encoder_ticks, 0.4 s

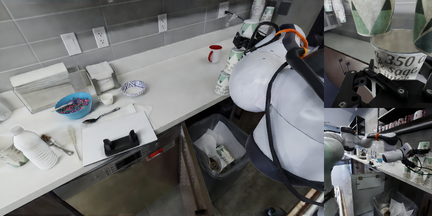R joints 66 71 -87 -129 -152 140 -130, 651 -251 289, 83 -51 22, 52 85 3, 88. Camera 173 502 538, 66 -36 -66, -52 -85 -6
2797,2855,1053,582,318,3646,569,88

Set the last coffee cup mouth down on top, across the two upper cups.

2921,2854,1009,465,314,3648,573,88
